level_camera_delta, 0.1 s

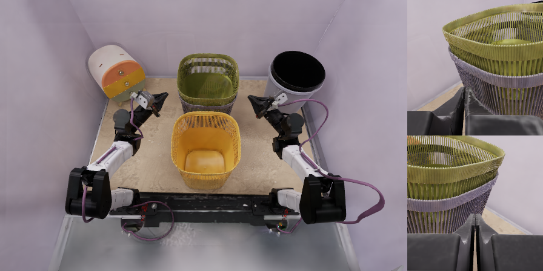R 195 650 531, -62 -23 75, 78 -18 60, 0. L -148 646 540, 64 -24 73, 77 19 -61, 0. Camera 952, 1 88 48, 100 -1 0

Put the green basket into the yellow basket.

R511498519499505501500 L490500521499494499500
